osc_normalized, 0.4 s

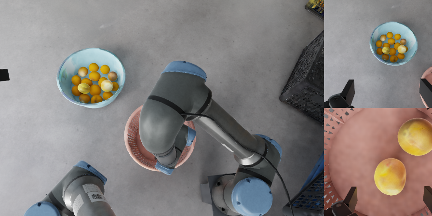R 321 -74 102, 0 0 -100, -29 -96 0, 88. L 377 380 777, 48 0 -88, -1 -100 -1, 88. Camera 71 -5 1323, 31 -8 -95, -11 -99 5

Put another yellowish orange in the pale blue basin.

[-0.009, -0.011, -0.074, 0.000, 0.000, 0.000, -1.00, 0.000, 0.000, 0.000, 0.000, 0.000, 0.000, -1.00]
